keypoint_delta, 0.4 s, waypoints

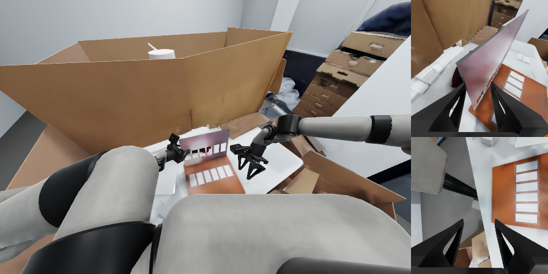R 163 457 228, -36 79 -49, -27 42 87, 61. L -116 524 402, 62 43 66, 76 -12 -64, 47. Base. Camera 693, -1 72 69, 100 1 0

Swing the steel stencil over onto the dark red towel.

R500500500501498496499501504 L496509517503495504492509501 B500500500
